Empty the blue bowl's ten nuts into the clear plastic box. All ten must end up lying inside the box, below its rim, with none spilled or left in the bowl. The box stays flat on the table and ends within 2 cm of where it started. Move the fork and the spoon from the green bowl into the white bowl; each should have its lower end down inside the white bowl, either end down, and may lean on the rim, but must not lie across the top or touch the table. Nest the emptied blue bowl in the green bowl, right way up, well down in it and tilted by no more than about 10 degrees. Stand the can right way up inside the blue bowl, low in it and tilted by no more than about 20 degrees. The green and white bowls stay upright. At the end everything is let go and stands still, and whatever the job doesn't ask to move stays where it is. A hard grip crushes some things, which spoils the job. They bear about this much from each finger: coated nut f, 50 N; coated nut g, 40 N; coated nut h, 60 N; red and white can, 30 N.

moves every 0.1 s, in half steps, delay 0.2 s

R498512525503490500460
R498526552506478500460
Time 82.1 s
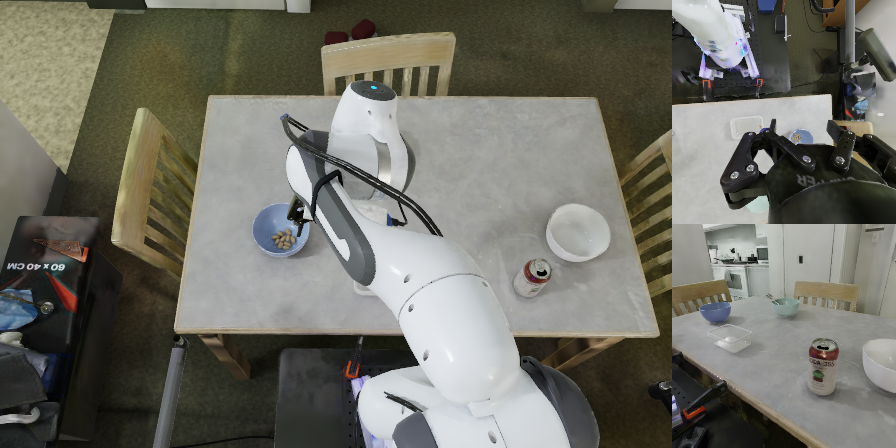C564 R492738360476593472403478510087e544657266

R495548597511460501460
R493564634513446499462
R489576664513436499472
R486582680513430499480
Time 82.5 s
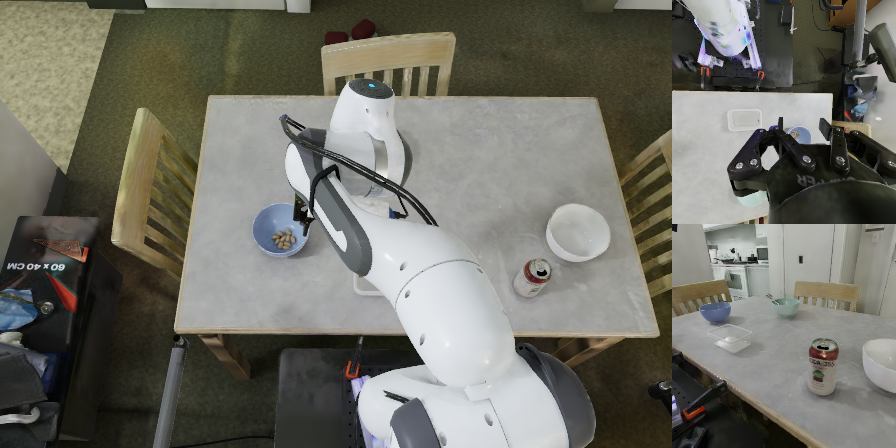C564 R492742366478594474403477499061e543655272

R485586689513426499490
R485586692514426501500
R483584693514426501500
R483582693517426501500
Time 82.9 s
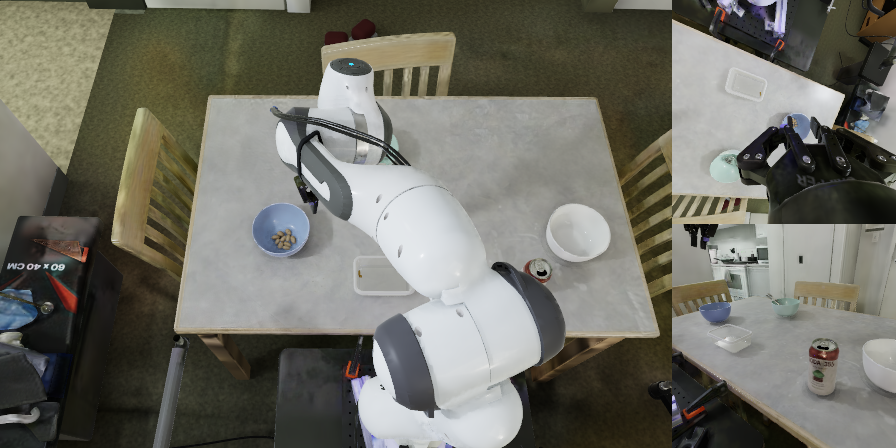C564 R492754389487596477409479465037e538654295

R485580692517426501500
R485580692517426501500
R486582693518426500500
R486582696518426500500
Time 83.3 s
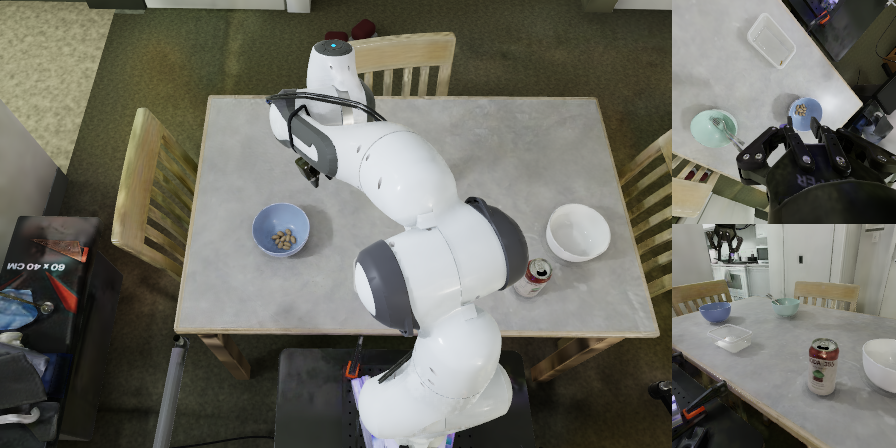C564 R490767414493598481428483433038e533660319

R487584698518426500500
R486584699518426500500
R488582695518428503500
R488580692518430503500
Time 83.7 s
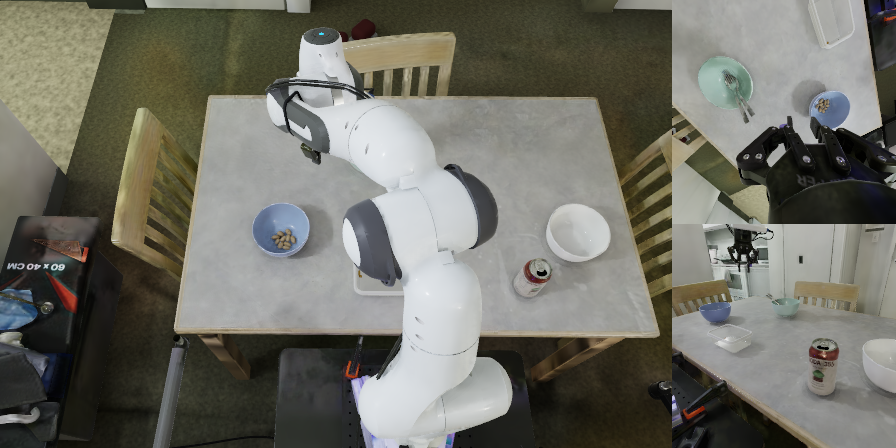C564 R489779438499599489457490410038e530672339

R489566664515442502500
R490552640513454502500
R490530594510470502500
R492510560504482502500
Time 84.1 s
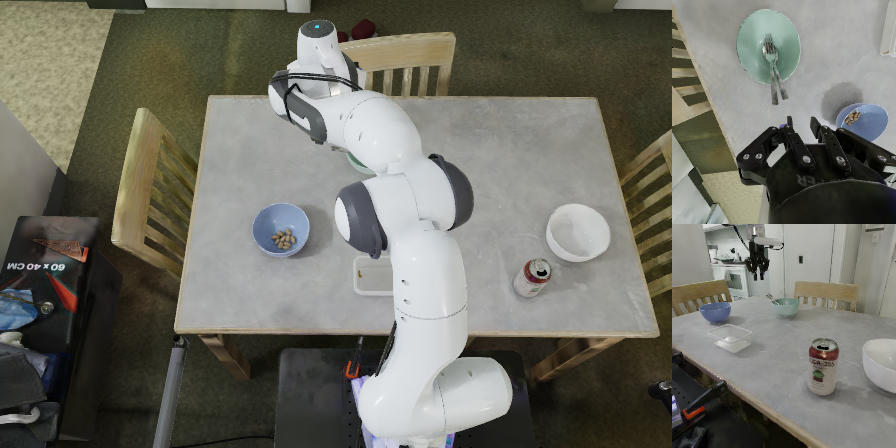C564 R488791461500600497488497401038e527688354

R495496534503492500500
R497488521
R501488513
R501490507
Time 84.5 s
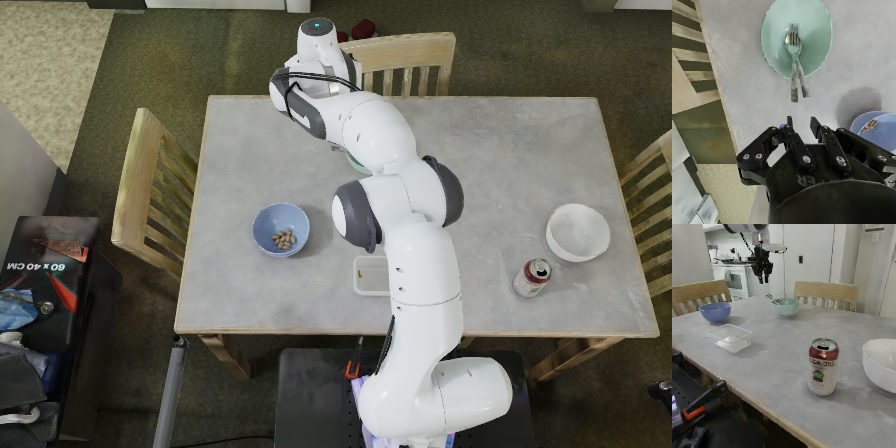C564 R487795469499600500496500400038e526697359

R502496506
R501500504
R503504503
hold
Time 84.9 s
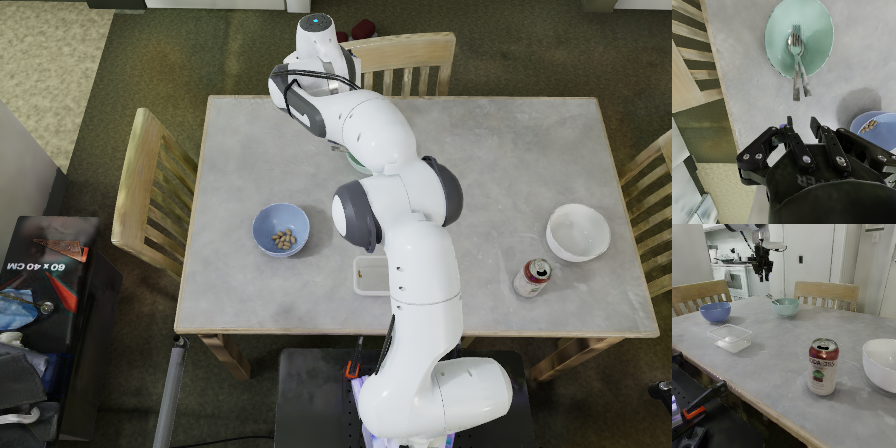C564 R487793470500600500497500400038e526698360

hold
hold
R497496497
R499496498
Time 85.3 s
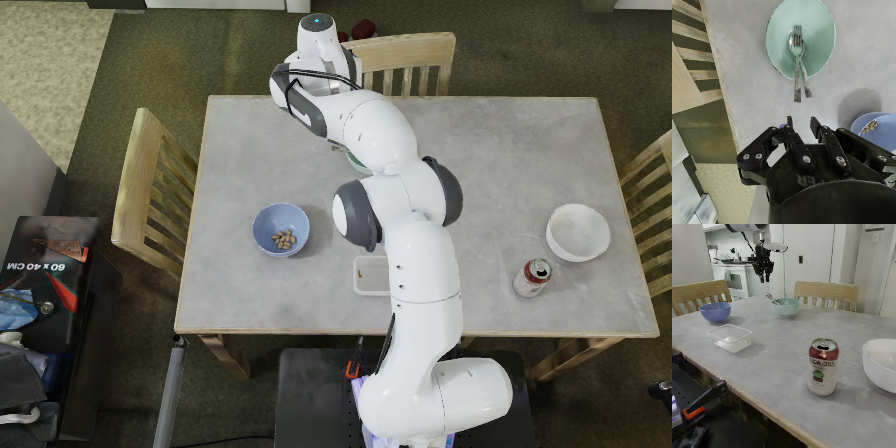C564 R487794471500600500497500400038e526699360

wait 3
R504528499
R507558502
R513584502500498500500
R517602507
